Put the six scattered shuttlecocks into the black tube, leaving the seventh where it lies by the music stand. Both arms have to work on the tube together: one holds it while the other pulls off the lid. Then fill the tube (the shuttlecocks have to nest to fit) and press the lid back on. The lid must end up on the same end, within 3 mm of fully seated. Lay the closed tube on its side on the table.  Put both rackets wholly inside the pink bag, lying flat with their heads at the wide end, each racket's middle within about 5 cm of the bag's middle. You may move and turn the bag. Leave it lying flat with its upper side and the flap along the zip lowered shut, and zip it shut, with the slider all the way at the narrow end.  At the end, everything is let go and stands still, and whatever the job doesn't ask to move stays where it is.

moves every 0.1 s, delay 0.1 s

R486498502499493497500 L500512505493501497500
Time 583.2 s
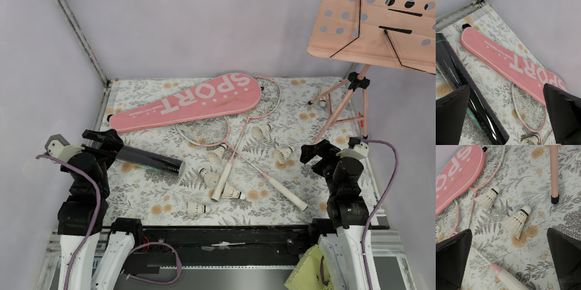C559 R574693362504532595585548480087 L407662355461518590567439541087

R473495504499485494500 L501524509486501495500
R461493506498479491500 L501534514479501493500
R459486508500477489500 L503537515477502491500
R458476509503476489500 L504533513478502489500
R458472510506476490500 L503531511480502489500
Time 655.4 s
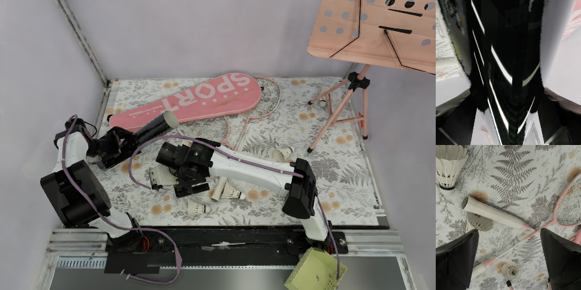C559 R472704342476594523473471592071 L417712376546578543465472589066

R509533467483513493500
R509531474486510492500
R510531477487509491495
R507527480488508492495
R507529480488507492500
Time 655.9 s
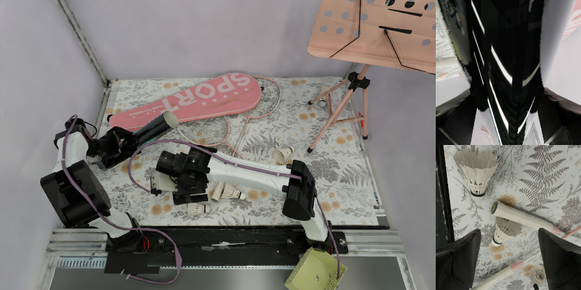C559 R473709334478597514484482597065 L417712376546578543465472589066

R507530481489506491500
R507529482490506491500
R506527484490505492500
R506526485491505492500
R506526486491505492500
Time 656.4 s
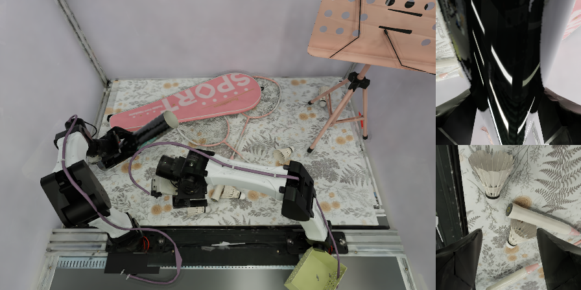C559 R474713330481598509489489599063 L417712376546578543465472589066

R505525487491504492500
R504523489492503493500
R504521491493502493500
R505519492494502493500
R505519493495501493500
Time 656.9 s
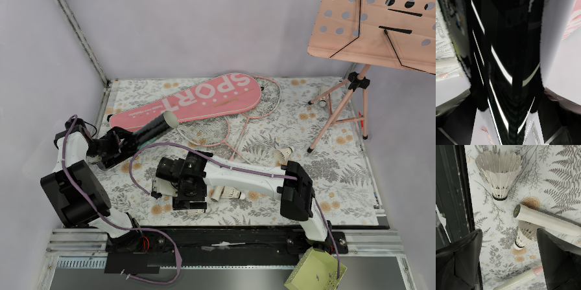C559 R474715328482598506492493599063 L417712376546578543465472589066

R505519493495501493500
R505517494496501494500
R505510495497500496500
R505502497498500498500
R503498498
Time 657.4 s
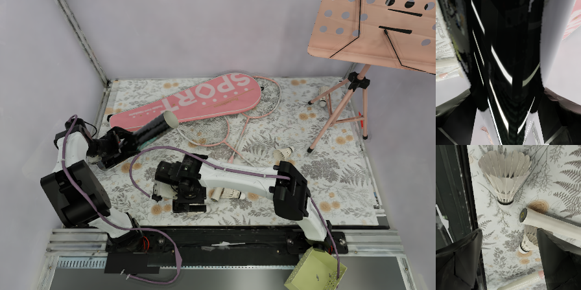C559 R475720326487599502493497600063 L417712376546578543465472589066

R502498499
R501498500
R501498501
R500498501
R500498501
R500498501
R500498501
R500498501
R500498501
R500498501
R494512500
R488526499
R487531498
R485538498
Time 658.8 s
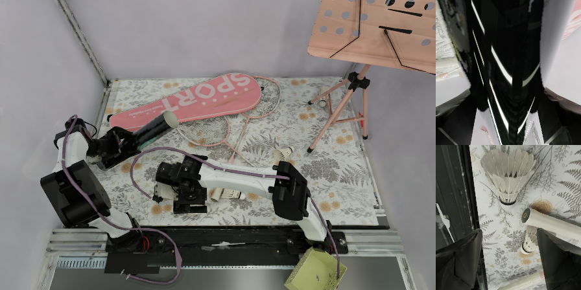C559 R475723325488599501492498600063 L417712376546578543465472589066

R485543499
R484542500
R483539501
R479530501
R478523501
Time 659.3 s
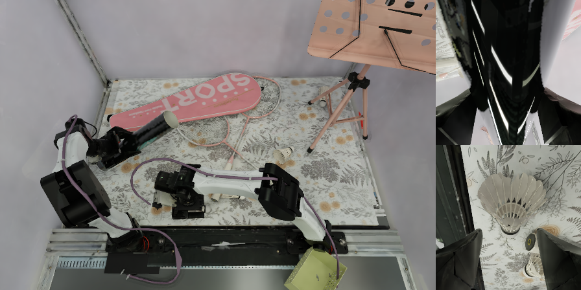C559 R472735325489599500492499600063 L417712376546578543465472589066

R482516501
R483508501
R485502502501501503500
R487500503502501503500
R488502502501501503500
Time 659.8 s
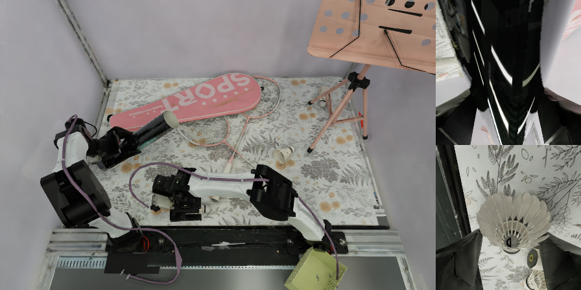C559 R470738324490599500492499600063 L417712376546578543465472589066

R490504502
R491503502501500502465
R493502502501500501465
R496500501501500501475
R499500501501500500481
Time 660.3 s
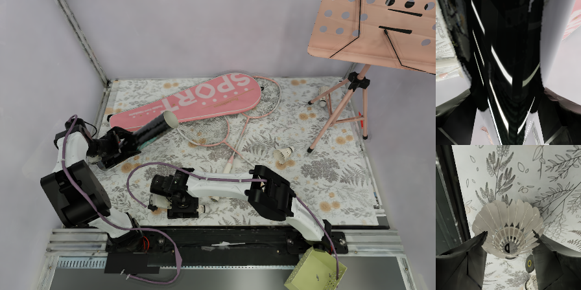C559 R467739325488599501493499600047 L417712376546578543465472589066

R501500500500500500482
R501500500500500500482
R502480500
R503460501
R504442501
R507431500
R513448499
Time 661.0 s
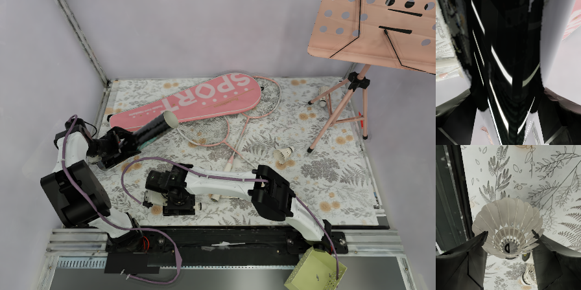C559 R464730325485599501493497600047 L417712376546578543465472589066

R518468497499500495490
R521487497499500494490
R517491497499500495490
R512491499
R509491500
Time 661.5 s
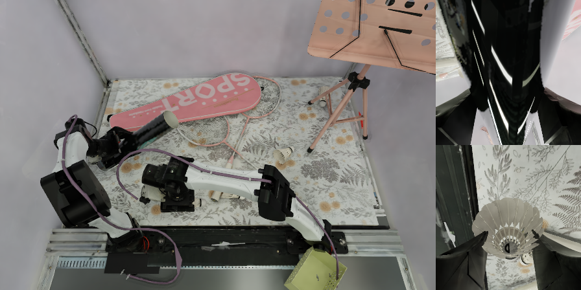C559 R466722325487599501492498600047 L417712376546578543465472589066

R507491500
R505492500
R502492500
R501493500
R501497500
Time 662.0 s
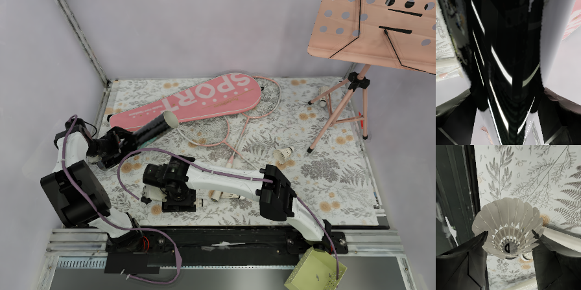C559 R467719324487599501492498600047 L417712376546578543465472589066

hold
R501504500
R501505500
R500504500
R500503500
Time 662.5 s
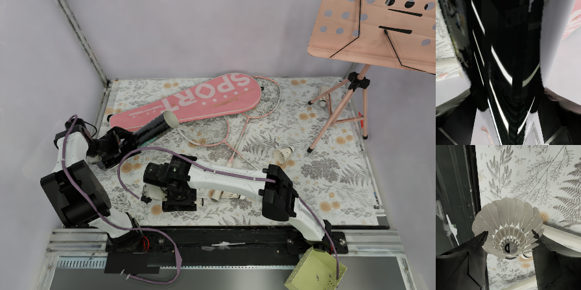C559 R468719324487599501492498600047 L417712376546578543465472589066

R500503500
R500503501
R500503500
R500503500
R502498510501506504490
R505494521503512509490
R506489529504517514490
R501477538507521521490
R493469542508523526490
R490471541509523526490
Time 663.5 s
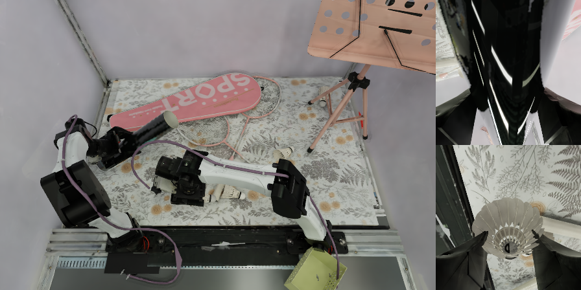C559 R474719331483598505506496600047 L417712376546578543465472589066

R490475540508522525490
R491478540508522524490
R492478540507523524490
R492475541508523525490
R491473542508523525490
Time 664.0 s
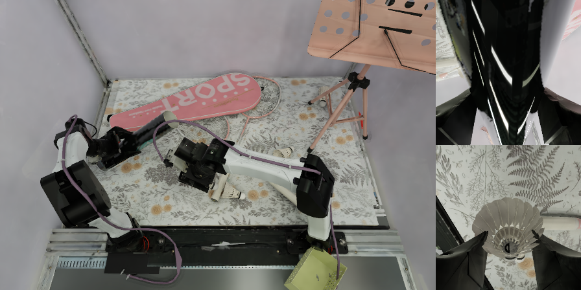C559 R477714344465592519532493594046 L417712376546578543465472589066

R492472543509523525490
R492471544509523525490
R493471544509523525490
R494470544509523526490
R494469545510523526490
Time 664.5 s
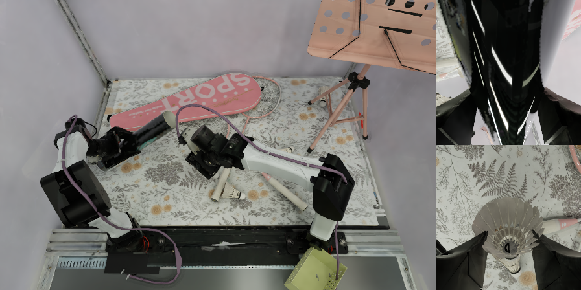C559 R480709357454582535557496582046 L417712376546578543465472589066

R495468545510523526490
R495466546510523526490
R495465546510523526490
R497465546511524526490
R498464545511524526490
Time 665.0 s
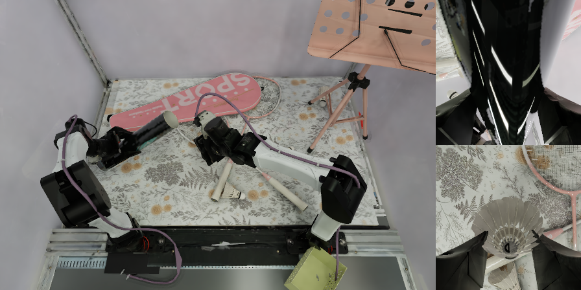C559 R483704371450567554577506563046 L417712376546578543465472589066

R498463544511524527490
R497459542511523527490
R497457540511523528490
R496454535511522529490
R496453532510522529490
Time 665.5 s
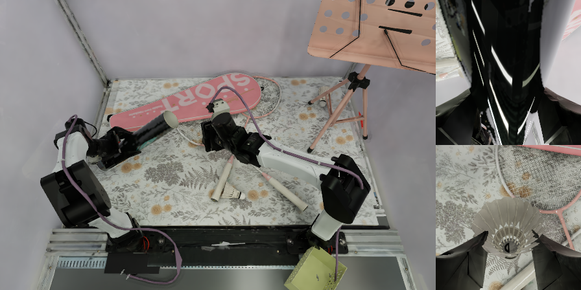C559 R484699381453554569587519545046 L417712376546578543465472589066

R494450527510522530490
R494448525510521531490
R491447520510521531490
R490447515510520531490
R488446510509519532490
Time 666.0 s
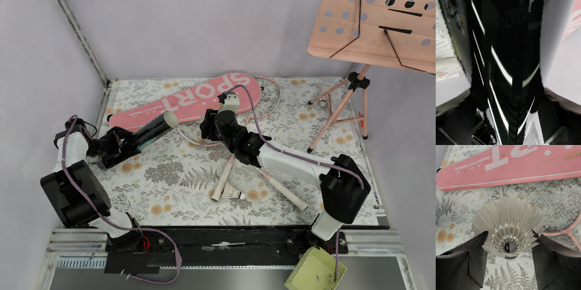C559 R484688389460537584588541524046 L417712376546578543465472589066

R486444506509518532490
R486443506509518533490
R486441507509518533490
R483441507510518534490
R481443507510518534490
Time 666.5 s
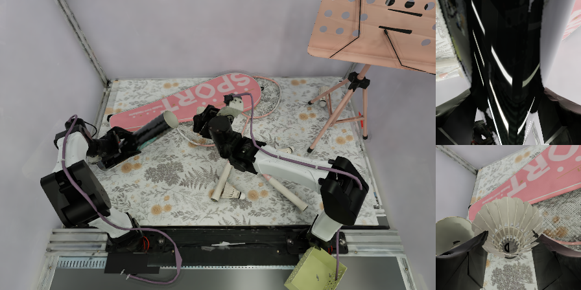C559 R480678388467523592578561513046 L417712376546578543465472589066

R472465505508515528490
R467485504505511521490
R468495503504508516490
R473499503504506512490
R478494503504505511490
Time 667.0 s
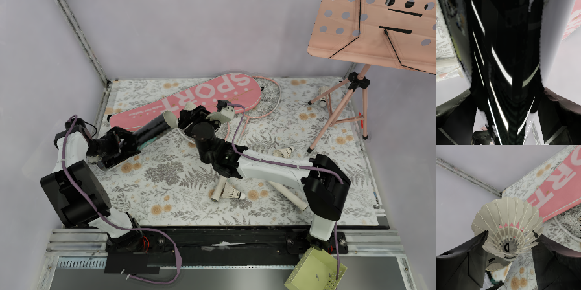C559 R470675387476512596565575507046 L417713376546578543465472589066

R479493502504503510490
R480495502503502508490
R485493502503501507490
R487492503503501507490
R487491503503501507490
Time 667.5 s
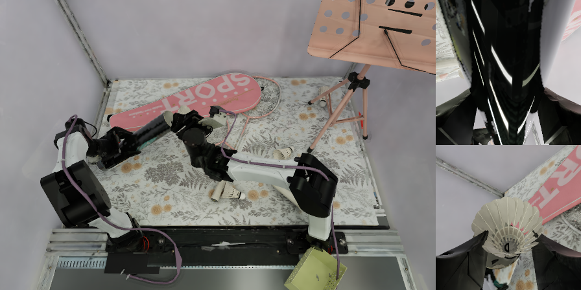C559 R465677386477511597564577507046 L417713376546578543465472589066

R486492502503501507490
R484494501502501506490
R484494501502501506490
R486492502502501507490
R490492503502501506490
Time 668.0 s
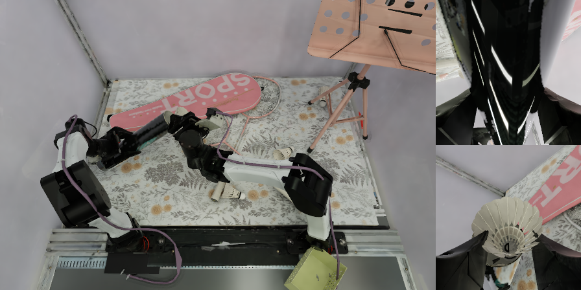C559 R463678386477510597563577507046 L417713376546578543465472589066

R492492503502501506490
R493490503503501506490
R493490503502501506490
R493491503502501506530
R493493502502501505530
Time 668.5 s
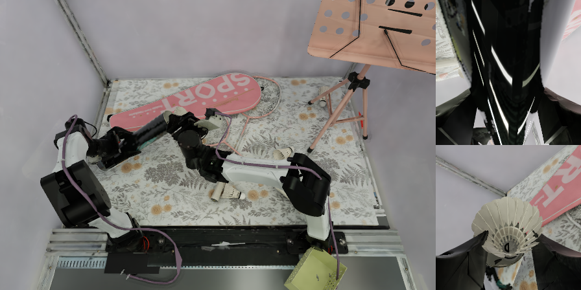C559 R462678386478509597562578507047 L417712376546578543465472589066

R495495501502500504527
R498496500
R499497500
hold
hold
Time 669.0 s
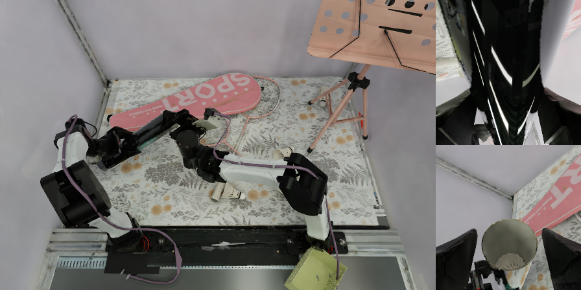C559 R460676387478506597558581508075 L417712376546578543465472589066

hold
hold
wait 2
R512494494
R524487488
R526486487
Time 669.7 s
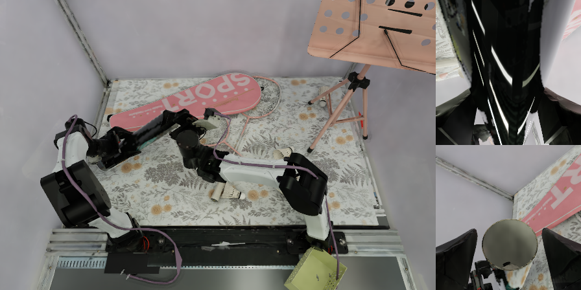C559 R460676386478506597559581508075 L417712376546578543465472589066

R534483480499497494500
R537483477498495489500
R534500476496492481500
R527511478495489475500
R519524480494487471500
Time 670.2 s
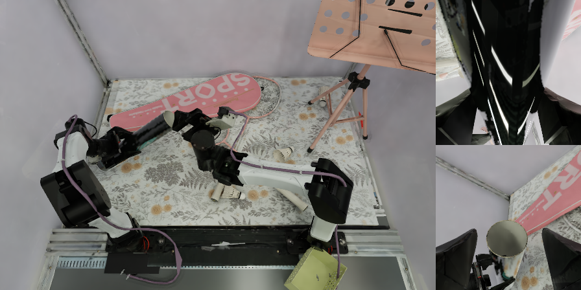C559 R472668380476508597563577509075 L417712376546578543465472589066

R516535481493486468500
R517538480493486467500
R519534480494485468500
R521530480494485469500
R523528481494485470500
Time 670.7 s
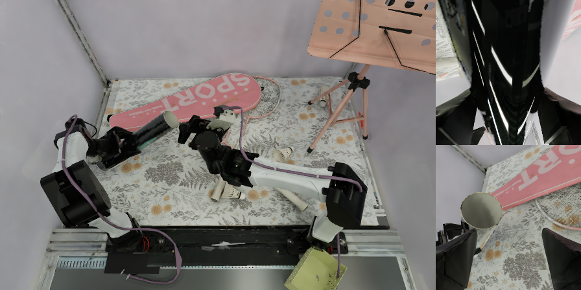C559 R475675374466523591582556516075 L417712376546578543465472589066

R524528482494486470500
R525529482494485470500
R525529482493485471500
R525526481493484472500
R525523481493484473500
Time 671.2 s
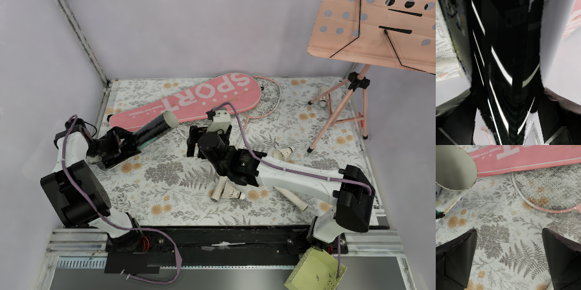C559 R479684369462540583592529528075 L417712376546578543465472589066

R525520481493483475500
R524516481492483476500
R524513482492482478500
R523512482492482479500
R523514481492481479500
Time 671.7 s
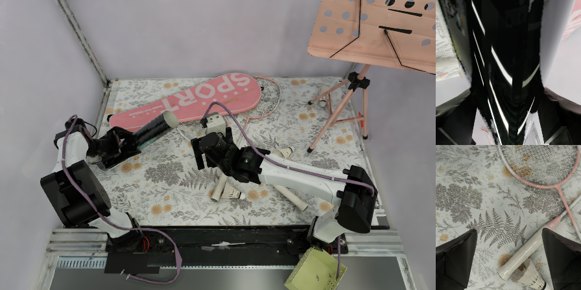C559 R485693363463559572590505543075 L417712376546578543465472589066

R524515480491481479500
R523514479490481479500
R524515480489481480500
R524518479489480480500
R525524479487480479500
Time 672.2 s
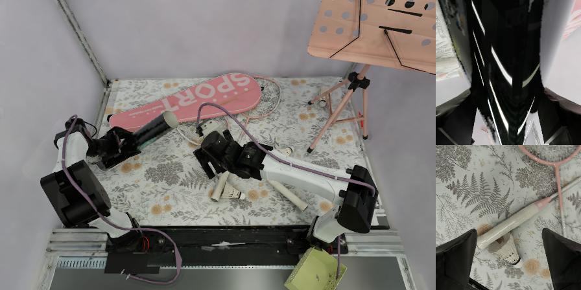C559 R491699357464574558579490561075 L417712376546578543465472589066

R525526478486479479500
R524527478485479480495
R524526478484479481495
R525526477484479482493
R524524477483479483500
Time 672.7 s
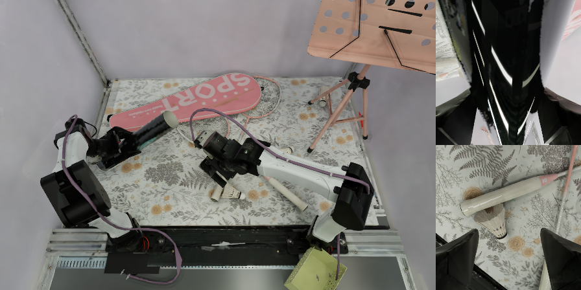C559 R497707351471588539560485579071 L417712376546578543465472589066

R524523477483480485495
R522520479484482486500
R520517481486485488500
R515511485489489491500
R514509486491491493500
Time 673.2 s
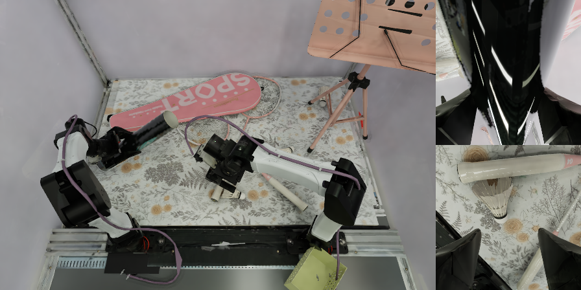C559 R503715345480596521541489591066 L417712376546578543465472589066

R513507488491492494500
R513507489491492494500
R514509489491493493500
R514509489491493493500
R513509488491493493500
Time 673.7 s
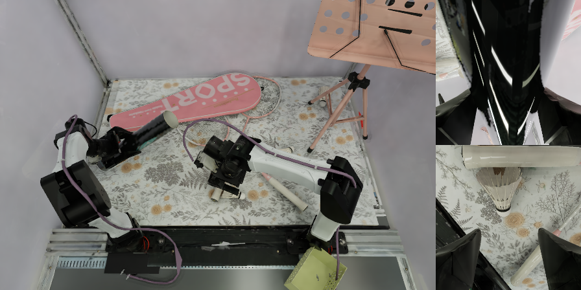C559 R505718342485598513532493595066 L417712376546578543465472589066

R512506490492495495500
R510504492494496496500
R509502493495498497500
R508501494495499497500
R508501494495499497500
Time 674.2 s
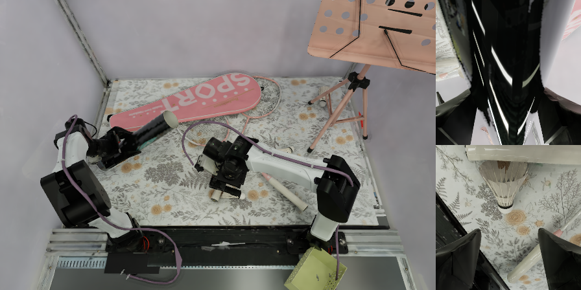C559 R506719341487599510528494596066 L417712376546578543465472589066

R508501494495499498500
R507502494496499498500
R505502496497500498500
R503502496
R502502498
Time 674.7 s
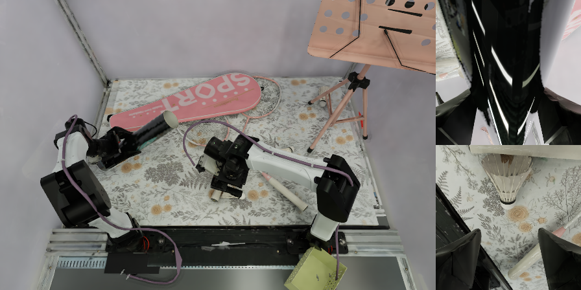C559 R507719340488599506527497596066 L417712376546578543465472589066

hold
hold
hold
R495515502
R491529504500502500500
R490535504
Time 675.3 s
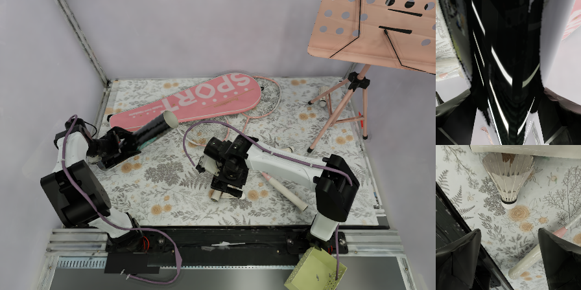C559 R507720340489599505527498596066 L417712376546578543465472589066

R490540503
R489538504502503502500
R487535504502503503500
R485533505502502503500
R482525506502502503500
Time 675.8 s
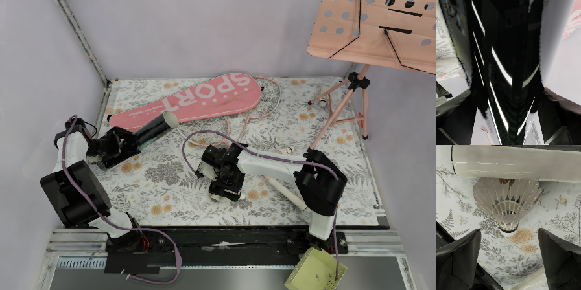C559 R506734341492600504528499596066 L417712376546578543465472589066

R481518506502502503500
R485510504502502503500
R488503502502501503500
R489498502503501503500
R490497502503501503500
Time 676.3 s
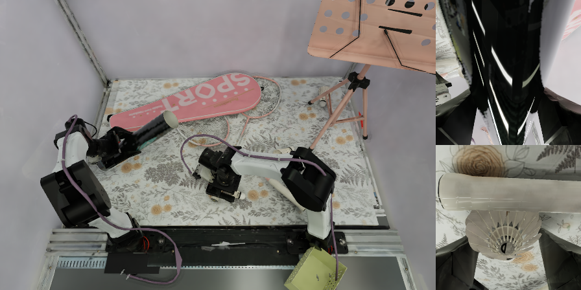C559 R503741342492600503529499596066 L417712376546578543465472589066

R490497502503501503500
R491497502503501503500
R492497502502501503462
R494497502502501502462
R497497503501500501472
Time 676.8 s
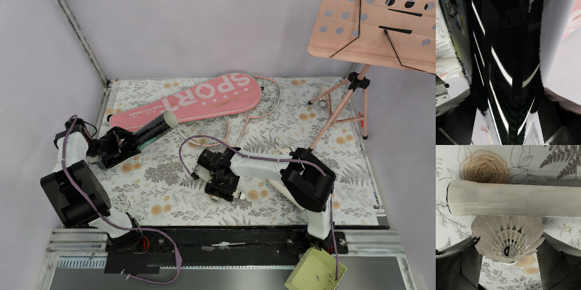C559 R501741342490599504530499596052 L417712376546578543465472589066

R498497502501500501480
R500498501501500500481
R501499500500500500481
R506494498
R512488496
R512471496
R513455495
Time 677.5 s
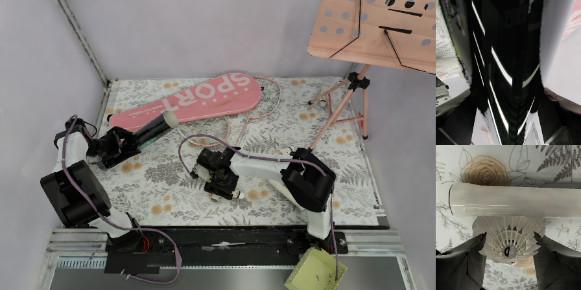C559 R500740342489599505530498595047 L417712376546578543465472589066

R512444495
R509438496
R511456495
R515476493498499496490
R517493492497499495490
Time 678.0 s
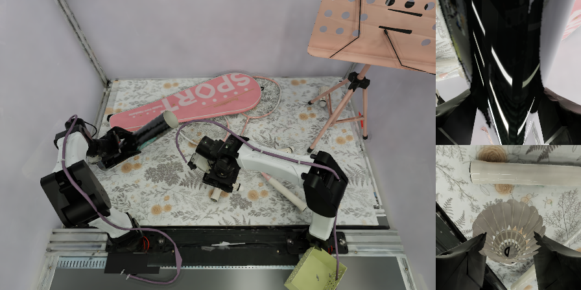C559 R499721343485598508530497595047 L417712376546578543465472589066

R515498493498499495490
R511498495499499497490
R509498497
R508498498
R506498498
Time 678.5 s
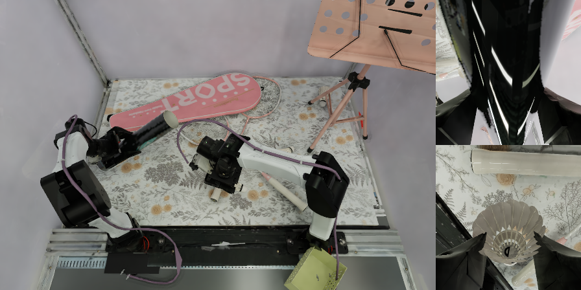C559 R502720341487599506530498595047 L417712376546578543465472589066

R505500499
R504502499
R503503500
R501503500
hold
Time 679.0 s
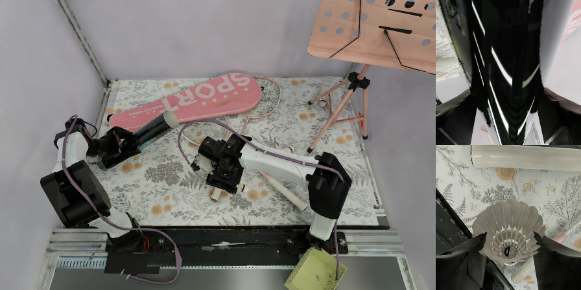C559 R503720341488599506529498596047 L417712376546578543465472589066

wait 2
R496494507503506504490
R492486513507511508490
R488479519511516512490
R484474524515520515490
R481473525516522517490
R480474527516523517490
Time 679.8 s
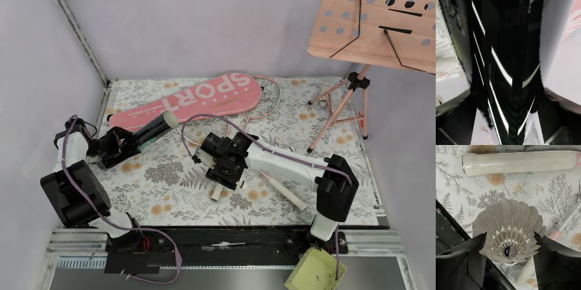C559 R502713346481596519542491590047 L417712376546578543465472589066

R479475527515523518490
R478475528515523519490
R478474528514523520490
R477472529515523521490
R477470529514523522490
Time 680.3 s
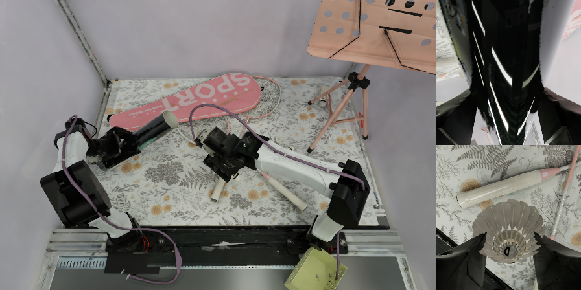C559 R498706353472589537562487578047 L417712376546578543465472589066

R477470529514523523490
R477469528514522524490
R477468528513522525490
R476467528513521526490
R476466528513521527490
